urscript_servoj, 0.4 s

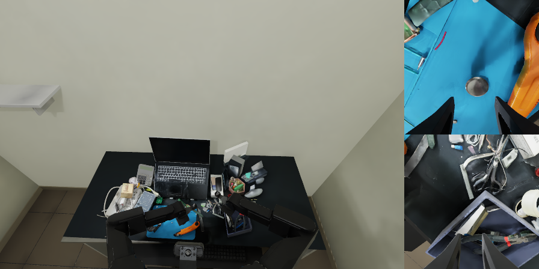R joints -63 46 86 -107 -69 -9 71, 399 -163 148, 11 14 -98, 80 -61 0, 22. L joints 49 -31 -84 93 56 7 -77, 372 106 36, -1 -1 -100, -84 -54 1, 43. Camera -55 -61 1257, 69 5 -72, 5 -100 -2
servoj([-1.1045, 0.7969, 1.4962, -1.8610, -1.2098, -0.1623, 1.2414]) # right
rq_move(200) # right
servoj([0.8537, -0.5341, -1.4577, 1.6278, 0.9715, 0.1256, -1.3523]) # left
rq_move(145) # left

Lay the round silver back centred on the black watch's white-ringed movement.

rq_move(199) # right
servoj([0.8796, -0.5134, -1.5206, 1.5952, 0.9849, 0.1303, -1.3112]) # left
rq_move(144) # left
